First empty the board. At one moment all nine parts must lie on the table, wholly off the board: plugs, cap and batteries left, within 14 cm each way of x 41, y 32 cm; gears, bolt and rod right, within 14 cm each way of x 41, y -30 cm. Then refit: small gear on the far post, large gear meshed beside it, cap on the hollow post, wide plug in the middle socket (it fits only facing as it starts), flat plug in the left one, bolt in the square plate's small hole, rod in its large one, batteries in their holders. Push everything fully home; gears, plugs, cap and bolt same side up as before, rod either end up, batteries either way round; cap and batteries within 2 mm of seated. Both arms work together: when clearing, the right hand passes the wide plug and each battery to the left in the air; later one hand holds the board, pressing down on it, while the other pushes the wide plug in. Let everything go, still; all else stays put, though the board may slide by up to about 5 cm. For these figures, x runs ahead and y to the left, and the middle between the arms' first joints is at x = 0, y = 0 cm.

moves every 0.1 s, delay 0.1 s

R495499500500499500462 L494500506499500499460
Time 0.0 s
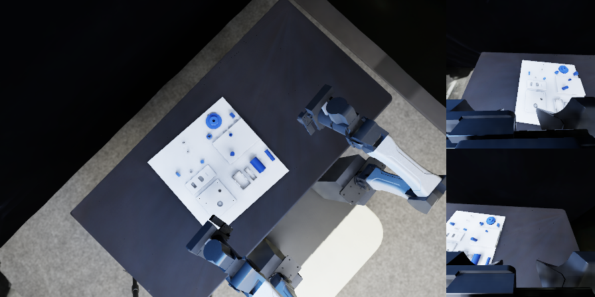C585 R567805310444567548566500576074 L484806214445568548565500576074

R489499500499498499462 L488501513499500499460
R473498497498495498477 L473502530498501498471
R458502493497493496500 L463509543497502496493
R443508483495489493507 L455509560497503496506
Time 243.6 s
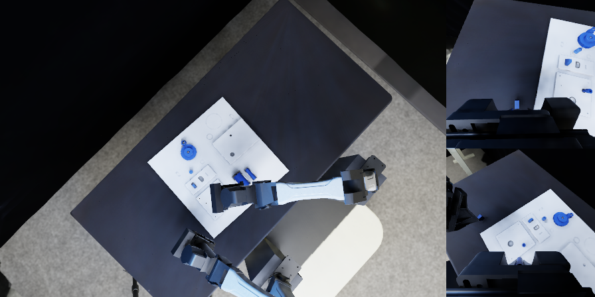C585 R502836238444583493489501599013 L477848197457585530555499583032

R486533484501497499490 L500506496
R491527493 L500505497
R496514498 L500504498
R501512499 L499502498
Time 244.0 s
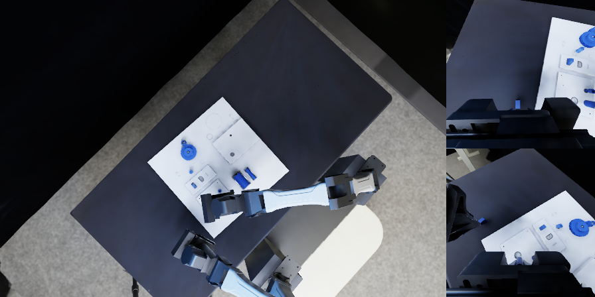C585 R496844232443582491485501599013 L477849196456585530555499584032

R504513499 L499502498
R504512499 L499502499
R503512499 L500502499
R503512499
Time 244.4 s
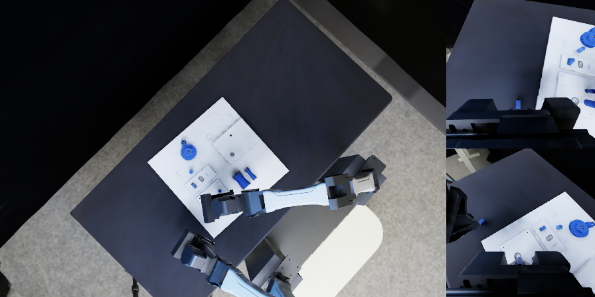C585 R496844232443582491485501599013 L477850196457585530555499584032

R503511499
R503510499
R502507499
R500502500
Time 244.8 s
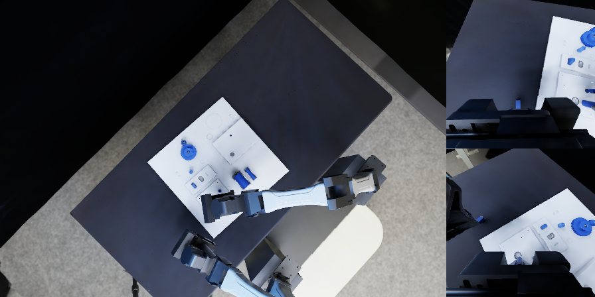C585 R497847232445583491485500599013 L477850196457585530555499584032

hold
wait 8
R497499499 L499508499499500498500
R496500499 L498516498499499497500
R496501498 L496519499499498499500
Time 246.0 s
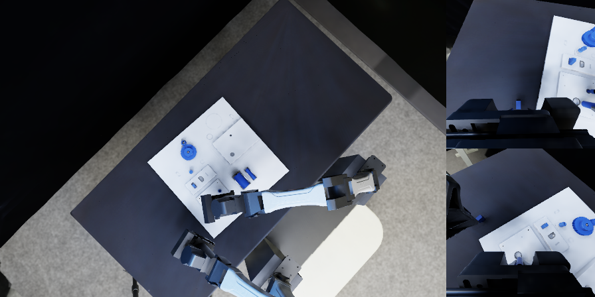C585 R497848232446584492485500599013 L476852196457586529554499584032

R495501496 L494517500500498501500
R495499496 L496509500
R494498495 L499504500
R495497496
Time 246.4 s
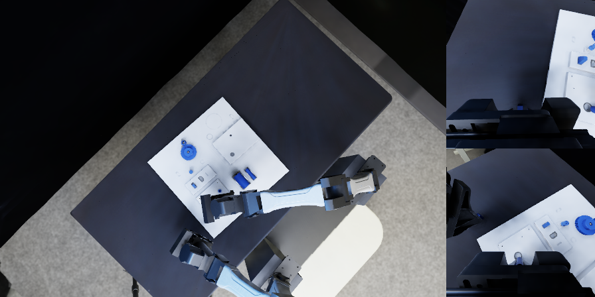C585 R497850232446584492485500599013 L475856195456585528554500584032

R495497496
R496496497
R496496497
R496496497
R496496497
R496496497
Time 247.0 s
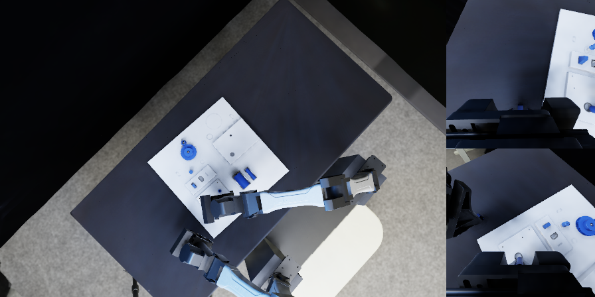C585 R497850231446584492484500599013 L475856195456585528554500584032

R497496498
R498497499
hold
hold
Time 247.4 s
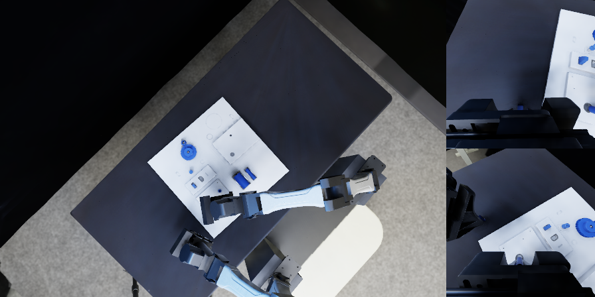C585 R496849231445583491485500599013 L475856196456585528553499585032

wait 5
R500501500
R500502500
R500503500
R501504500
R502505500
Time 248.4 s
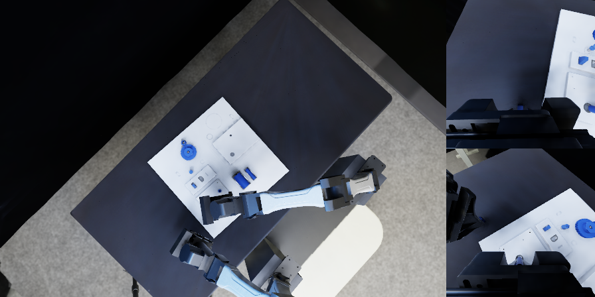C585 R495849231444583491485500599013 L475856196456585528553499585032

R502506500
R503508500
R504509500
R504510501
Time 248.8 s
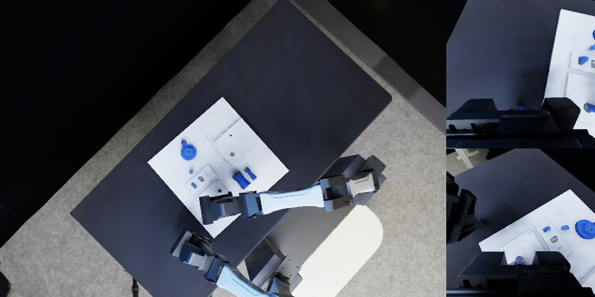C585 R495848231443582491485500599013 L475856196456585528553499585032

R505511501
R506511501
R507511501
R507510501
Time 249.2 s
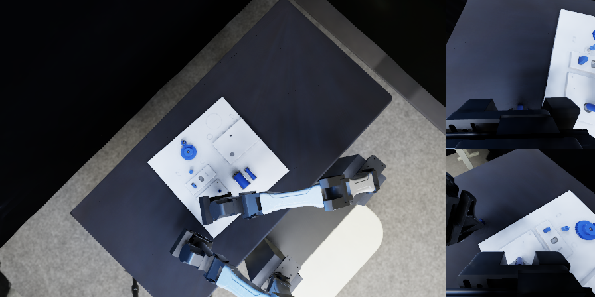C585 R494849230443582491485500599013 L475856196456585528553499585032

R507510501
R507510501
R506509501
R504506500
R502503500
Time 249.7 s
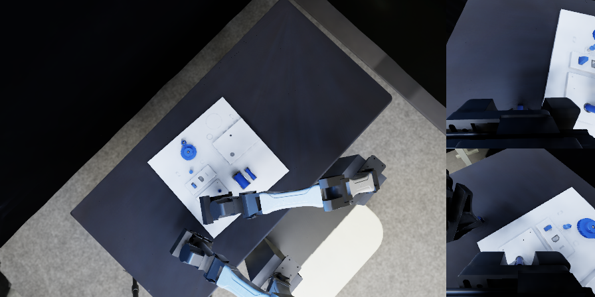C585 R496851231445583491485500599013 L475856196456585528553499585032

R502502500
R501502501
R501501501
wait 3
R500503500
R500506500
R500508500
R500510500
R500507501
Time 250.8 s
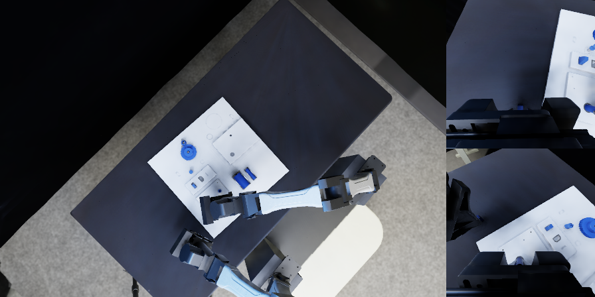C585 R495852230445583491485500599013 L475856196456585528553499585032

R501505501
R501504501
R501504501
R501504501
R501504501
R501504501
R501504500
R501504501
R501504501
R501504501
R501504501
R501504501
R500501500 L500500500501500500478
R500499500 L500500500501500500478
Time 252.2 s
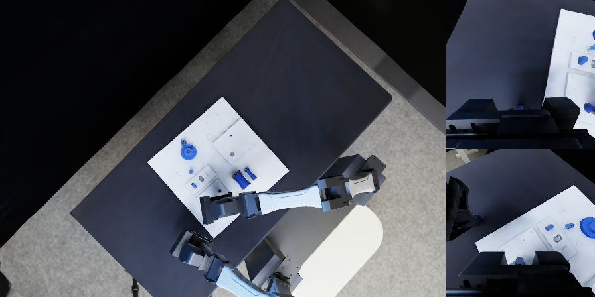C585 R495852230444583491485500599013 L475856196456585528553499585019

R500497500500500500514 L500500500500500500491
R499497500500500500512
R499494500500500500516 L500500500500500500495
R499490500 L501500500500500500495
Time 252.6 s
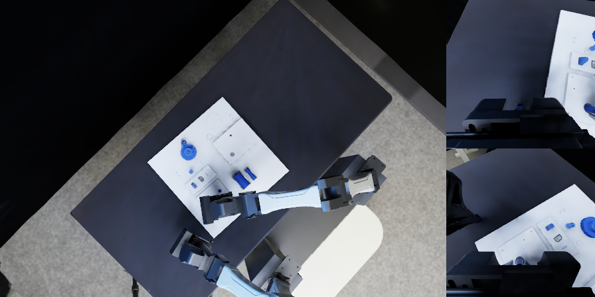C585 R496854231446584492485500599026 L474856196456585528553499585010

R497483499
R495478499
R488465498499500506500 L495488502501500502500
R480452496498500510500 L490477505503500505491
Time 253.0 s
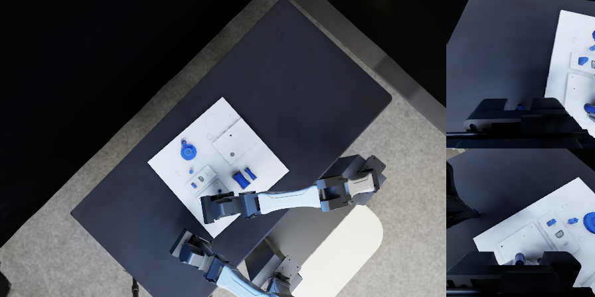C585 R499855231450586492485500599029 L474856196456585528553499585010

R475439496498500512500 L484455508504500508491
R477433496498500512500 L478433510505500511491
R493442501499500507500 L481432513504501509491
R509453505499501502500 L489443514503501505491
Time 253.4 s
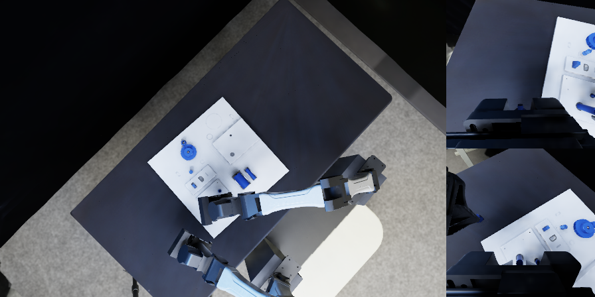C585 R495844230446584492485500599029 L472844197454584529553500585010

R532463515500503496471 L499469526500504499491
R543459522500505495471 L503485539499505497491
R555457535500508493486 L502491566500508499491
R556459544500511493500 L503494580500509500491
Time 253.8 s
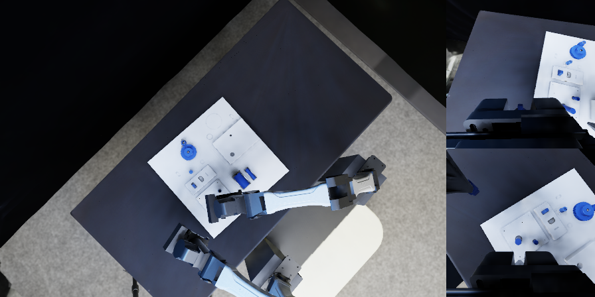C585 R512844236463593495487500599000 L472839207459586531558499581010

R561467550500513491500 L506492590501510501491
R565475550500514489500 L508491593502510502491
R561492545500513488500 L511495585502509502491
R554506540499511490500 L514501577501508501491
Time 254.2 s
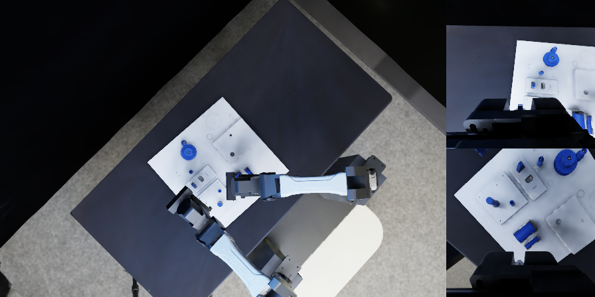C585 R533842251481598500500500600000 L474839233463586536569499573010

R533519528499508495500 L513514554500505501491
R515525519500504501500 L510524537500503501491
R498516509500501506500 L504524520
R496508504500499505500 L502521509
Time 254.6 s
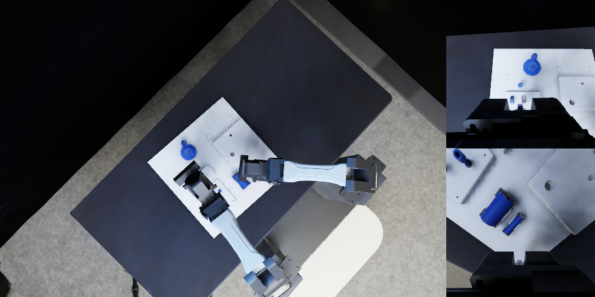C585 R547855260492600501510500599000 L478846251465585540574499567010

R493498502500499505500 L504515503
R493493502500499505500 L507511500
R493491502500500504500 L507509501
R492490502500500504500 L507508501
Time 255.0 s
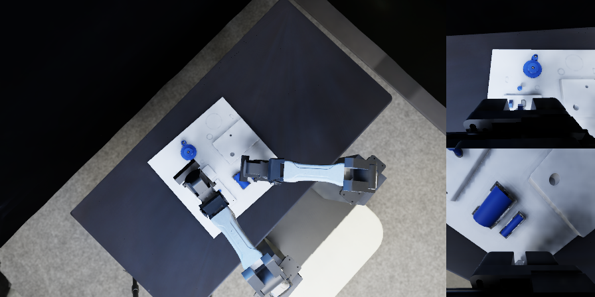C585 R547857260492600501510500600000 L477847251464584540574499568010

R491489502500500505500 L507508501
R491489502500500505500 L507508501
R492490502500500505500 L506507501
R492490502500500504500 L504504501
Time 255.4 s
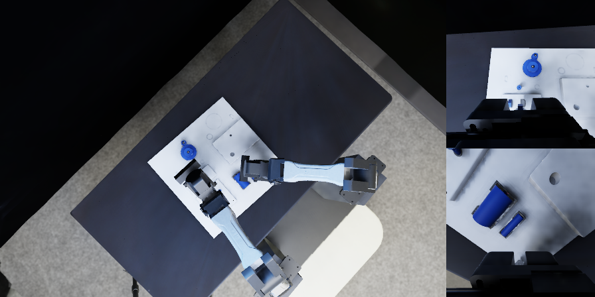C585 R547857260491600501510500599000 L478849251465585539574500567010

R493490502500499504500 L501502501
R493490501500499504500
R493490500500499504500
R494492500500500503500
